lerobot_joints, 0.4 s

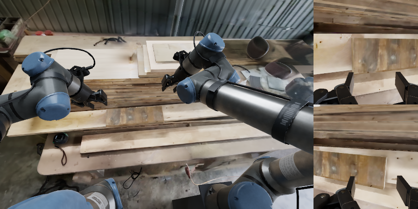R joints -62 -92 -116 -46 104 25, 493 -118 283, 12 34 -93, 10 -94 -33, 61. L joints -71 -80 -128 -59 69 15, 435 215 255, 17 -33 -93, 2 -94 34, 62. Camera 25 43 849, 55 -13 -82, -10 -99 9
{"right_j1.pos": -62.1, "right_j2.pos": -91.7, "right_j3.pos": -116.3, "right_j4.pos": -46.1, "right_j5.pos": 104.3, "right_j6.pos": 24.7, "right_grip.pos": 70, "left_j1.pos": -70.7, "left_j2.pos": -79.5, "left_j3.pos": -128.4, "left_j4.pos": -59.1, "left_j5.pos": 68.6, "left_j6.pos": 15.1, "left_grip.pos": 71}

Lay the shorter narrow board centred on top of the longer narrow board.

{"right_j1.pos": -57.6, "right_j2.pos": -87.0, "right_j3.pos": -126.1, "right_j4.pos": -39.8, "right_j5.pos": 103.5, "right_j6.pos": 28.6, "right_grip.pos": 70, "left_j1.pos": -70.7, "left_j2.pos": -79.5, "left_j3.pos": -128.4, "left_j4.pos": -59.1, "left_j5.pos": 68.6, "left_j6.pos": 15.1, "left_grip.pos": 70}
